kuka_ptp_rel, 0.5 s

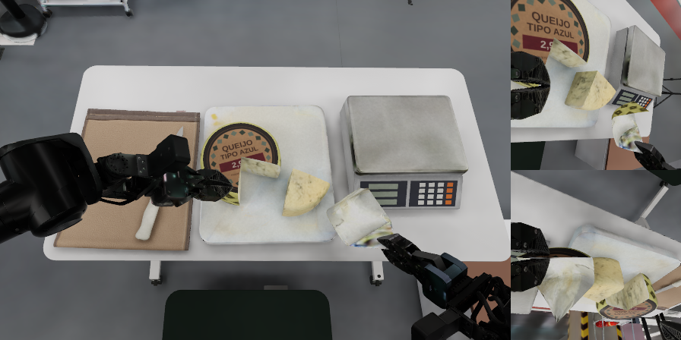R joints 6 -115 53 -136 12 6 -25, 299 -288 144, 60 48 -63, 60 25 76, 2. L joints -65 65 -77 -124 56 36 -22, 401 49 186, 17 -72 -67, -97 -23 0, 0. Camera 170 -9 866, 37 0 -93, 2 -100 1

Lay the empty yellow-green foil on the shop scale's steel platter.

R: PTP_REL {A1 -3.33, A2 -4.63, A3 -1.69, A4 6.05, A5 -4.21, A6 -10.48, A7 0.40}
R: GRIP(0.0)
